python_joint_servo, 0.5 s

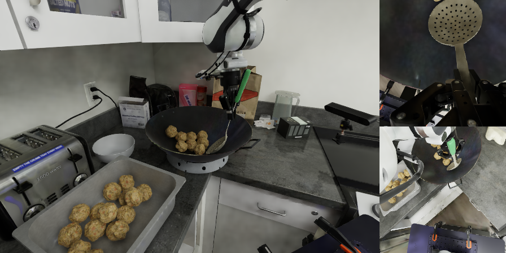R joints 0 17 -6 -110 -1 114 148, 551 -65 210, -22 0 -98, 40 -91 -9, 17. Camera 47 362 492, 80 -39 -46, -44 -90 1
arm.servo_j([-0.007, 0.297, -0.103, -1.914, -0.012, 1.985, 2.592])
arm.gripper.move(0.017)

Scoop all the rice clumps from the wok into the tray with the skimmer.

arm.servo_j([-0.026, 0.332, -0.088, -1.934, 0.108, 2.134, 2.540])
arm.gripper.move(0.000)
